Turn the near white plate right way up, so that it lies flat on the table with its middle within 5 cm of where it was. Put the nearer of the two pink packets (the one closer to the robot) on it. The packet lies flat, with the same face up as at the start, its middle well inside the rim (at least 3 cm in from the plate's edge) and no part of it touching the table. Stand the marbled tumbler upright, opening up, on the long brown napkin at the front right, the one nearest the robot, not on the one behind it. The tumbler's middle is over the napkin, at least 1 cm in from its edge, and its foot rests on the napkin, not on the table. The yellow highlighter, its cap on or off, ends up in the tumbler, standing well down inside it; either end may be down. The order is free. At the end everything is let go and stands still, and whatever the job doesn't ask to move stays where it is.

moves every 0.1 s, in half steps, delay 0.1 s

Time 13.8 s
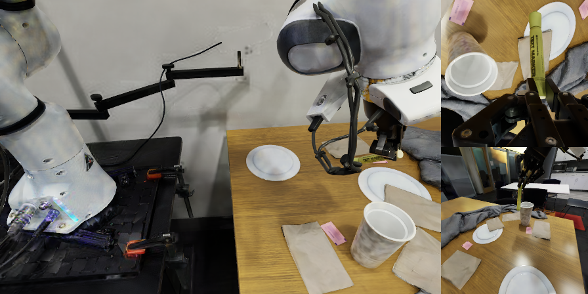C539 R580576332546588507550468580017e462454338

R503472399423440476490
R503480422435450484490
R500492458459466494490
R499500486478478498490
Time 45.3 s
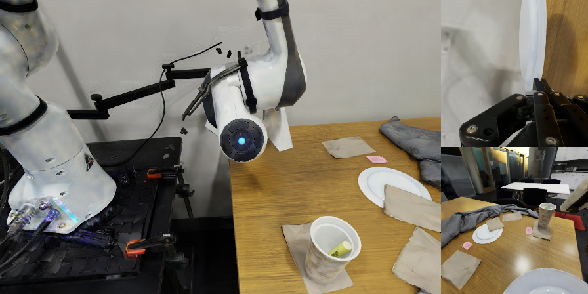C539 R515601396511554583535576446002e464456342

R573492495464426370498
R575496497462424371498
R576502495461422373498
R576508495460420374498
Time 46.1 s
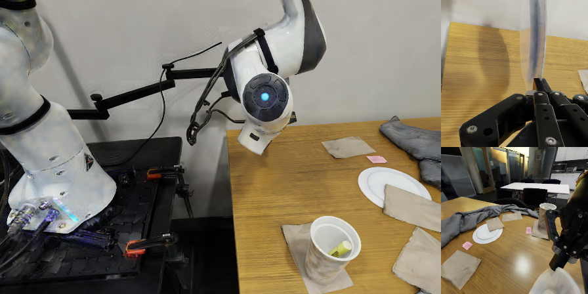C539 R535598395522566572591460508002e462455347

R576540495447412388498
R559538496460436419498
R550552495465446434498
R546564493467450440498
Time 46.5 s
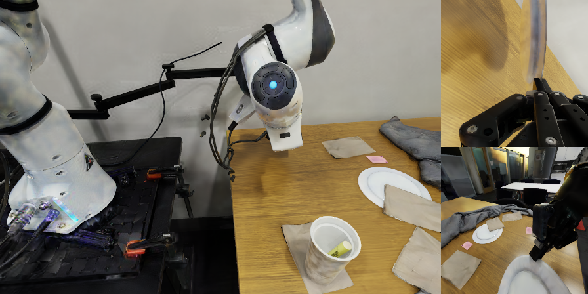C539 R543599394527569567553431550002e464458350

R534586490475466457498
R522604487483482473498
R505614473491494488498
R496616457494498494498
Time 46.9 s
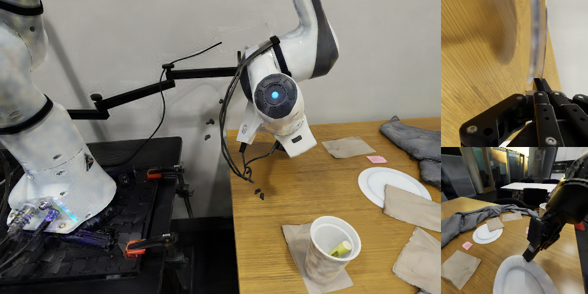C539 R545608393529571564532429563002e470463352

R491612453
R493608454
R493608461
R490614466
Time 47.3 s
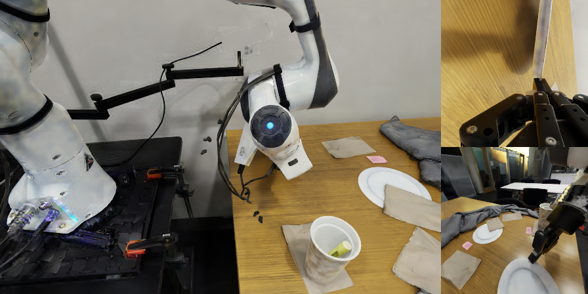C539 R543620386529571564531430564002e476470352

R491618473
R491618480
R496596488
R500572493
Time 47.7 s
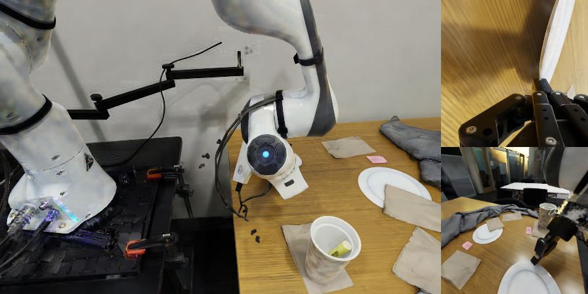C539 R542631383529571564531430564004e481477351

R500550493499502497521
R501536491500502496521
R493526477500504496520
R487518464502504497512
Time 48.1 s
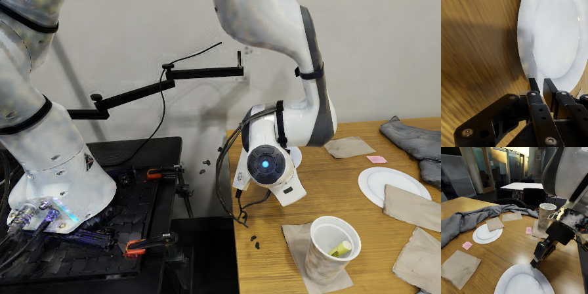C539 R541635382528572564531430565022e483480351

R484500457
R478482456
R476458462
R476438471
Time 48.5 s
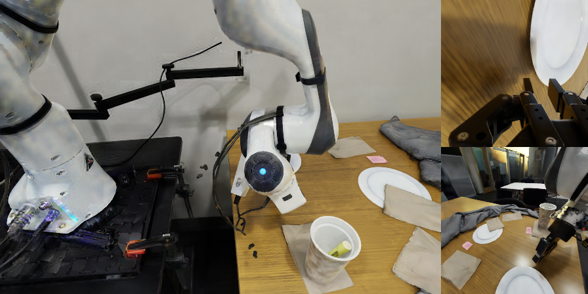C539 R541635376530572562532431565026e483479349

R477444484
R478460494
R479480499
R481494500
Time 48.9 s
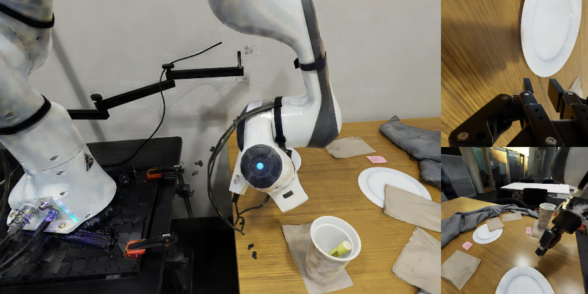C539 R540627373531572562531430565026e480473347

R483502501
R488504500
R494502499
hold
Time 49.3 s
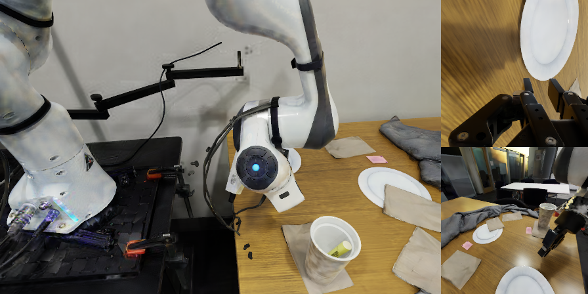C539 R537627373531571564532429563026e479473347

hold
R502500504
R502502504
hold
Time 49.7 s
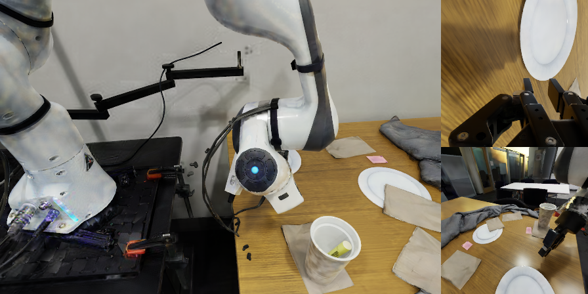C539 R537627374531570564532429563026e479473346

hold
hold
R504502498
hold
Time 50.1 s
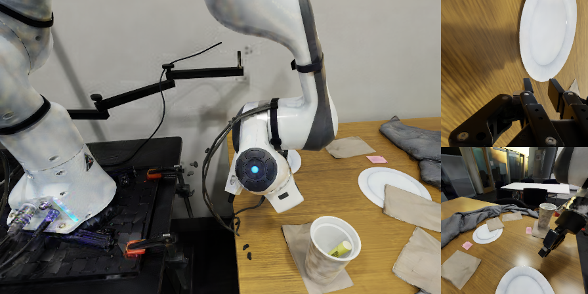C539 R537627374530570564531429563026e479473346

hold
hold
R521494492498518518540
R538486484499536537540
R558478474497556555540
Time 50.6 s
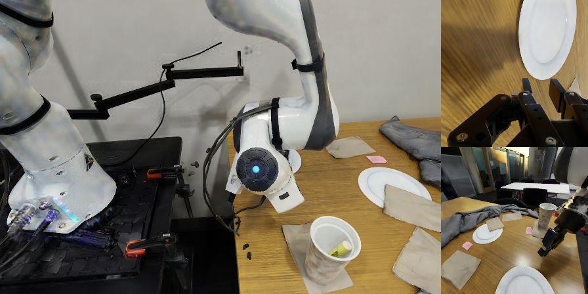C539 R539627373530572563539431561037e479472346

R568470473496564561536
R554472481496552549528
R552474480494558548519
R547480477493562550511
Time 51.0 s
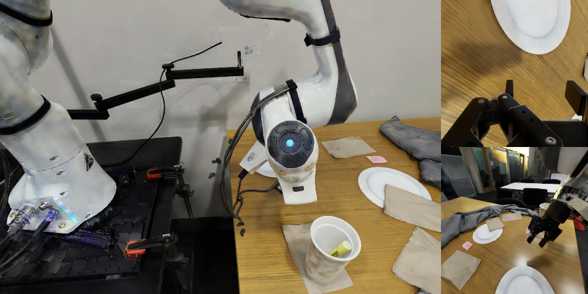C539 R549622369526580555570445546071e478471347

R538486481494552541500
R542486477493558542500
R541488471492564544500
R534492471491556537500
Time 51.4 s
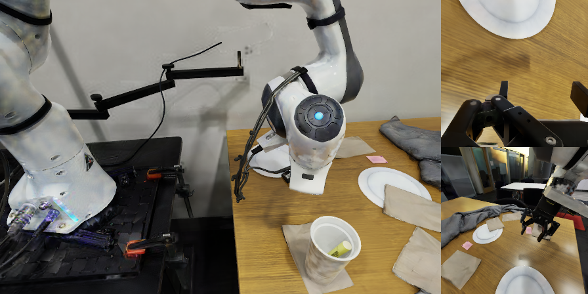C539 R555620365521586547590464525073e477471349

R537494466488564539500
R537500462487570541500
R530504467489560533500
R532514456487572537500
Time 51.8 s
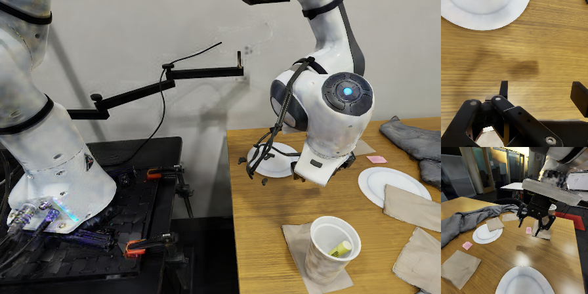C539 R559618361518591538598480501073e477471353

R530524448486580538500
R524524454486568534500
R523534444484582535500
R517540438483592536500
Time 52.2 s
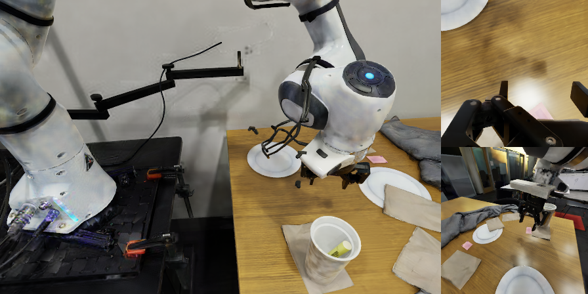C539 R564619352513596525593497464073e478474358

R512536446484578530500
R512542435480586530500
R512548423477600530500
R512546423476598528500
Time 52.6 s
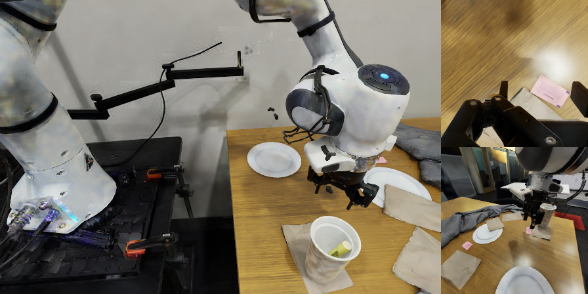C539 R564624341507599512567504426073e480481364

R515544429476590520500
R514532457483558513500
R511520481489534507500
R508508498494516506500
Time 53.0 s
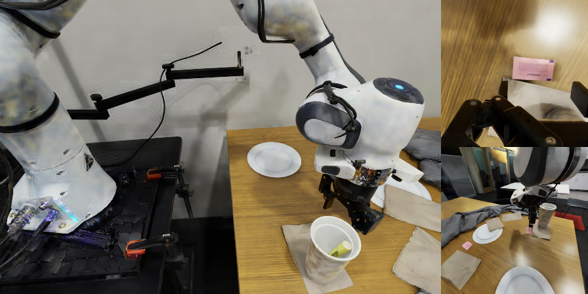C539 R565630332502600501538500407073e482489368

R507500504497510505500
R504496505500506504500
R504494505500504504500
R502496504
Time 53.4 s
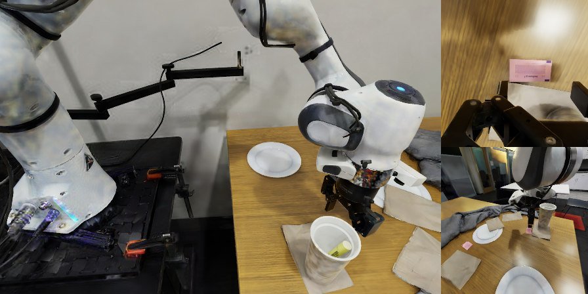C539 R566630332500600500535500406073e483491369

hold
hold
hold
hold
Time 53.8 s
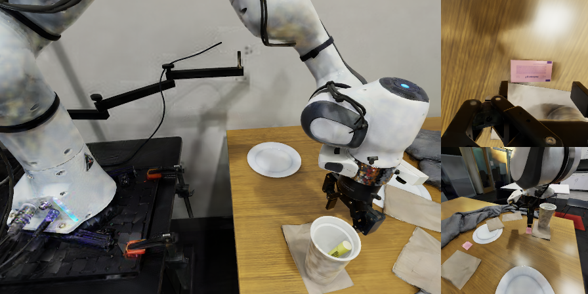C539 R566630333499600500534500406073e483491370

hold
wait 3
R501528503
R500558504
R499578506
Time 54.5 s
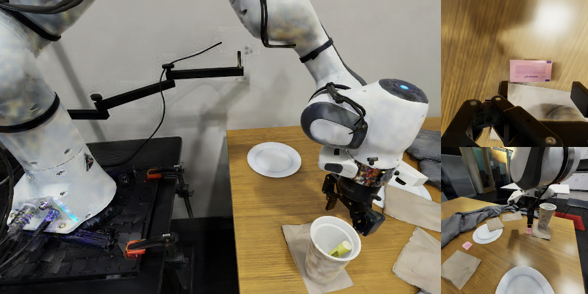C539 R566631332499600499535500406073e483493370

R504590505
R511570502501502494500
R516548500502504492500
R520528503504504490500
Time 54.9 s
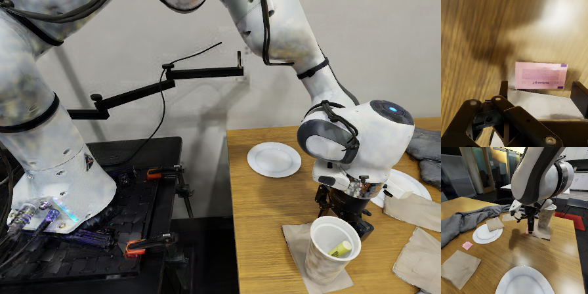C539 R563642333496600498536500407073e485499370

R521516504504504490500
R518512504504504490500
R516514505504504490500
R514514504504504490500
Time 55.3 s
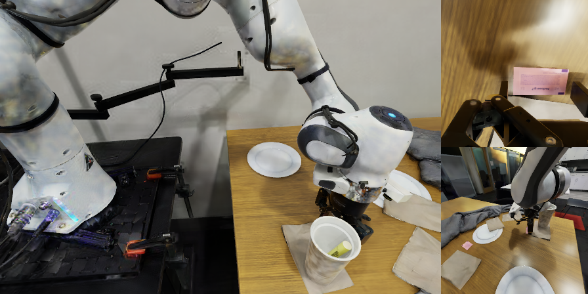C539 R564643333496600499536500407073e486501369

R514512504504504490500
R514510504502504492500
R514508504502504492500
R514508504502504492500
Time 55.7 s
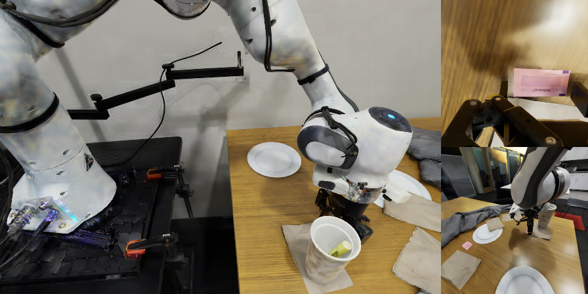C539 R565643333497600499536500407073e486501369

R511508502502504492500
R507506500
R503504499
hold
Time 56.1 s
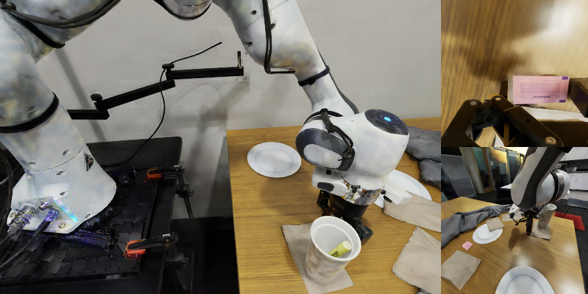C539 R566645333500600500533500406073e487502369

hold
hold
R499502502
R499506502
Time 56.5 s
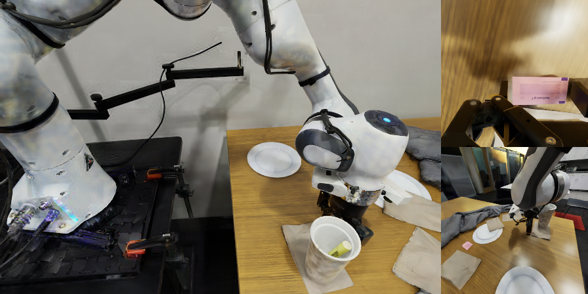C539 R566645333500600500534500406073e487502368

R497506501
R497506501
R497506501
R497506501
R497506501
R497506501
R497506501
R497506501
R497506501
R497506501
R497506501
R497506501
R497506501
R497500501
R497492501
R497494501500500500460
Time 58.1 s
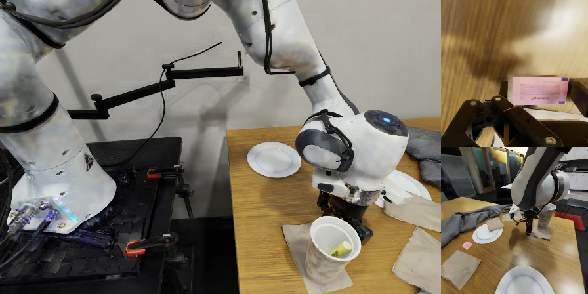C539 R566645333500600500534500406073e487502368

R497494501500500500460
R497494501499500502460
R493500496499500502460
R493500496499500502460
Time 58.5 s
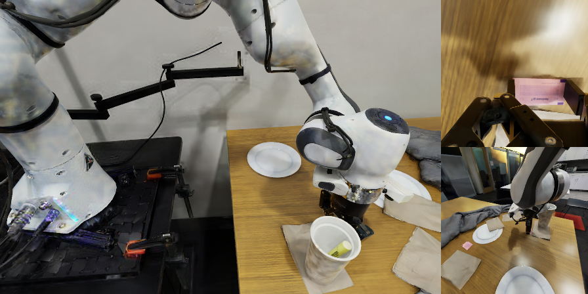C539 R567644334501600500534500406059e487501368

R493500496499500502460
R493500496499500502460
R493500496
R493500496
R493500496
R493500496
R493474496
R493448496
R493448496
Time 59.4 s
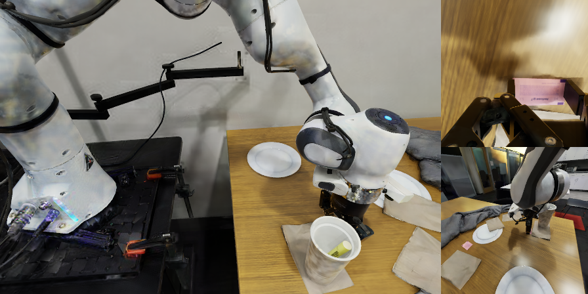C539 R567643333501600500534500406059e487501368

R490450496
R484460500
R481468500
R479472499499498506490
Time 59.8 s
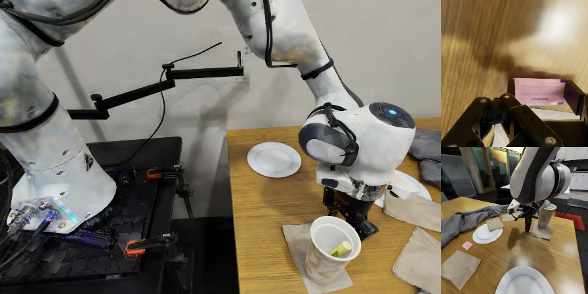C539 R568640333502600501533500406059e486499368

R481474500499498506490
R483476501499498506490
R487482502
R490488501
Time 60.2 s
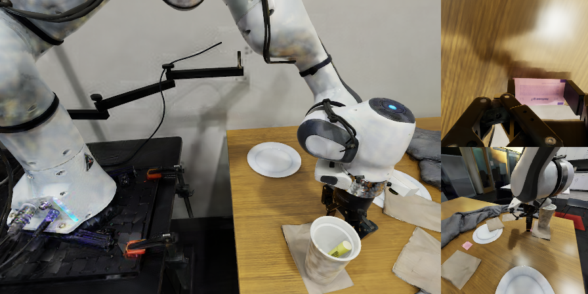C539 R566638333501600500535500406059e485497369

R496496500
hold
R503504499
R503506499
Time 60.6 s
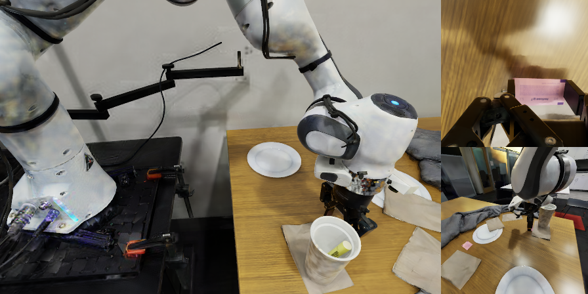C539 R565637333499600500535500406059e485495369

R504504500
R504504500
R504504500
R504504500
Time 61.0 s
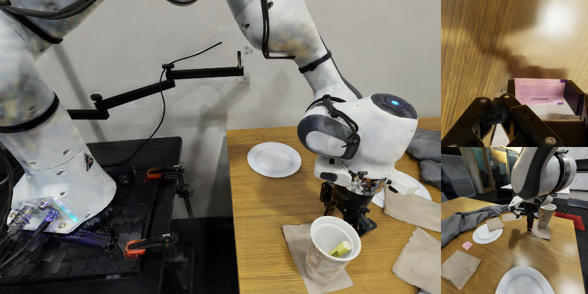C539 R565637333499600500534500406059e485495369

R504504500
R504504500
R495504523501472498490
R487504544502442497490
R475500576503402495490
R466494598505374491490
R455486611506356490490
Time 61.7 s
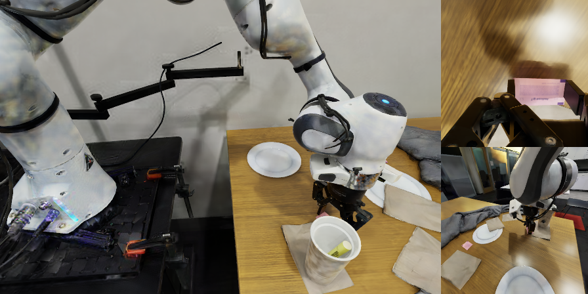C539 R563639342499600501567501426059e484494370

R449478614506348490490
R446474612505344489490
R444474607506344487490
R444474604506344487490
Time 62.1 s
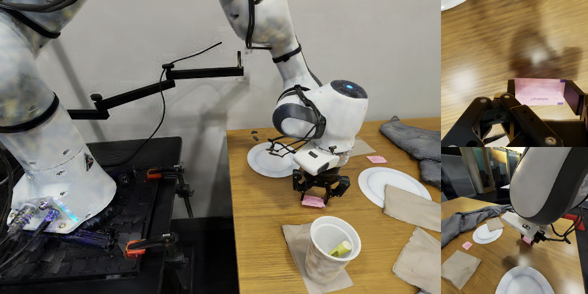C539 R557639362501600503600500495059e481488370

R444476604505342484490
R445476602503342483490
R445478602502342482490
R446478600503344480490
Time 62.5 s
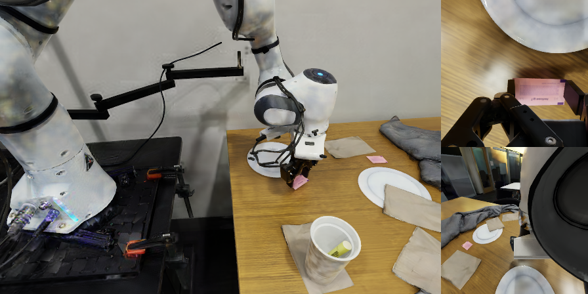C539 R550638377502600507579494561059e480483368

R446480600501344479490
R448482600501344479490
R448482600500346477490
R459498578501376479490
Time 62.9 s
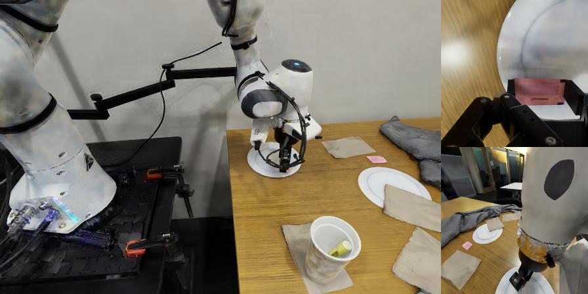C539 R542637397503599510501490599059e479481366

R468516556500406484490
R483522525500442488490
R494528506501468491490
R501526498502484492490
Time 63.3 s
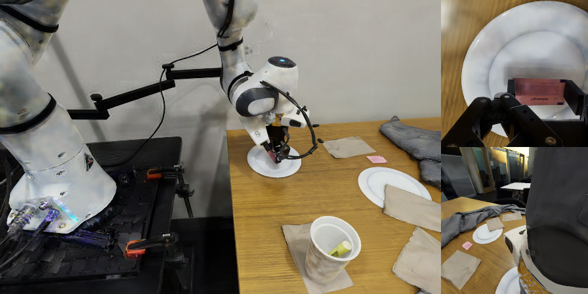C539 R537638404503599511464491593059e480482367

R505524499502490492490
R506516501501492494490
R507510504501494494490
R509506505503494495514
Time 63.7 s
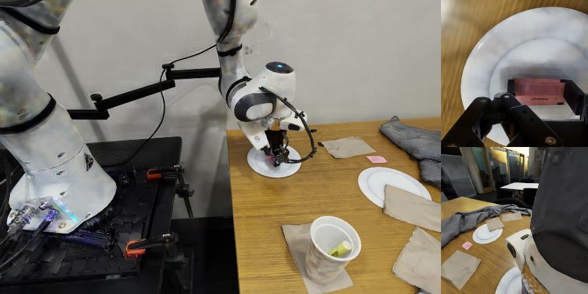C539 R537641403504599511462491592059e480483367

R510504506503494495512
R510504504503496495512
R510506504503496495507
R508506502503496495500
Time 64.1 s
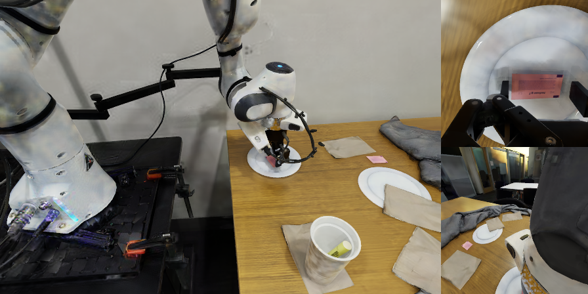C539 R537641404505599512461491592071e481484366

R503506502
hold
hold
hold
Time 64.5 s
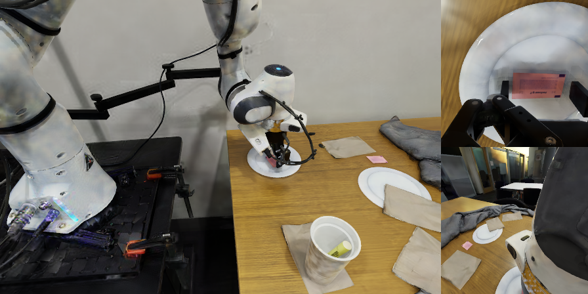C539 R538642404506599513460491591071e481484366

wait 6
R498470499
R498442499
R499412486499502502516
R493388470498502503516
R484374446497502505514
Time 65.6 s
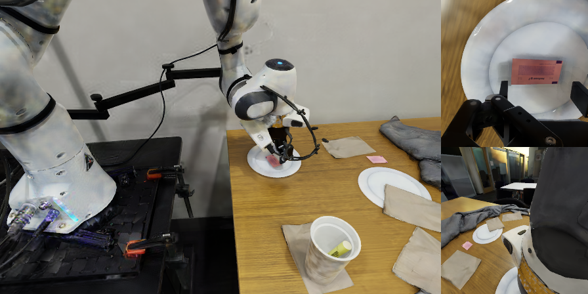C539 R541634404509599514460491591082e479479364

R479366426496500507505
R473376422496500507500
R469388427498498508500
R465424450498498508500
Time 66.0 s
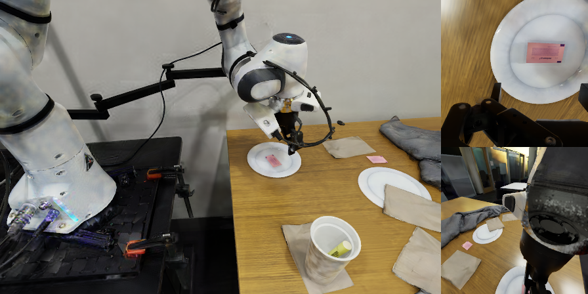C539 R543618395509599513461491592087e473468358

R466454472499498506500
R466478486499498506500
R468490495499498506500
R475494494499500506500
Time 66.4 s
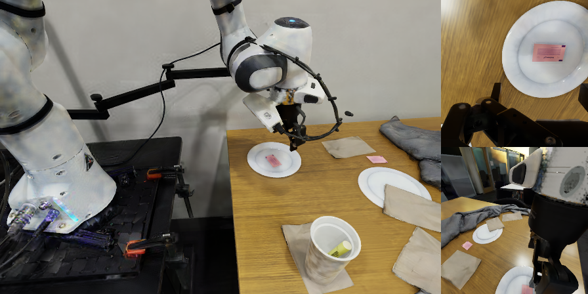C539 R541613392508599513460491591087e469463355

R480492495
R485490493
R489490495
R493492496
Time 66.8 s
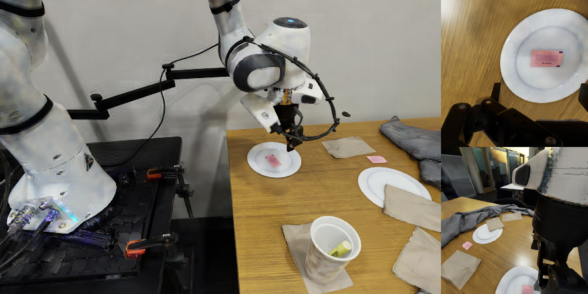C539 R539613392507599513460491591087e468462355

R497496498
hold
hold
R502504501
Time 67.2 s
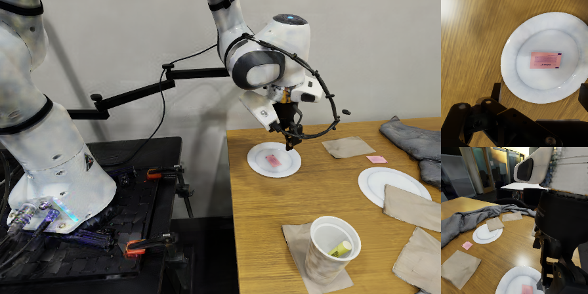C539 R539612391506599513461491591087e467461354

R503504502
R503502502
R503502502
R503502502
R503502502
R503502502
R503502502
R503502502
R503502502
R503502502
R503502502
R503504502
R502504501
R501504503
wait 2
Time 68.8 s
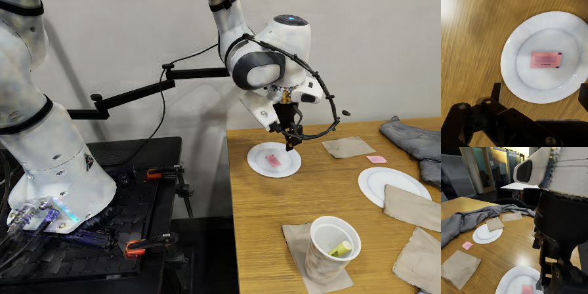C539 R539612391506599513461491591087e468461354

done
